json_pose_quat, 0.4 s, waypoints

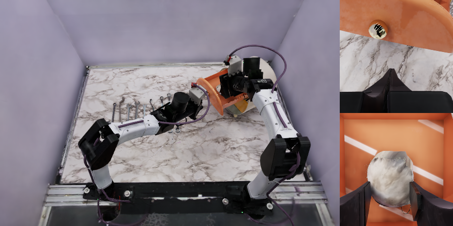R 445 -200 212, 64 39 -67, 53 -85 1, 53. L 367 -91 178, 67 -68 -30, -71 -71 4, 0. Camera -150 -16 954, 52 7 -85, 9 -100 -3
{"right": {"position": [0.445, -0.200, 0.212], "rotation": [0.107, -0.876, -0.256, -0.394], "gripper": 0.053}, "left": {"position": [0.367, -0.091, 0.178], "rotation": [0.241, 0.751, -0.297, 0.539], "gripper": 0.000}}

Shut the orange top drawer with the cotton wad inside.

{"right": {"rotation": [0.107, -0.876, -0.256, -0.393], "gripper": 0.048}, "left": {"position": [0.372, -0.106, 0.212], "rotation": [0.257, 0.708, -0.306, 0.583]}}
